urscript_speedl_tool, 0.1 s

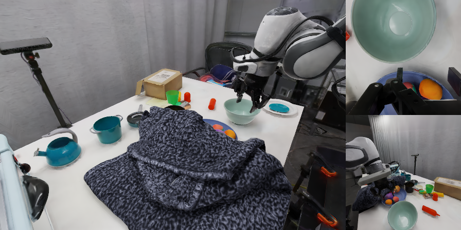R 285 350 603, 0 97 25, 52 21 -83, 66. Camera 500, -2 54 84, 100 4 0

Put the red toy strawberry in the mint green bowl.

speedl(in_tool([-0.123, -0.098, 0.005, -0.38, 0.07, -1.23]), a=5)
rq_move(65)
